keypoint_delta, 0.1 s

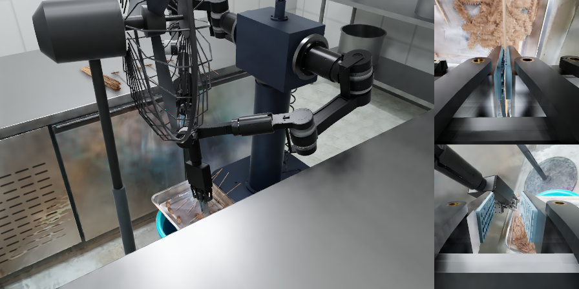R -124 781 1276, 5 61 -79, -66 61 43, 28. L -47 1045 1085, 13 98 -12, 71 -18 -68, 1. Camera 1522, 0 56 83, 100 0 0

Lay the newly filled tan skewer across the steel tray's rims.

R500500500503497498497503502 L503512497497500497504499491
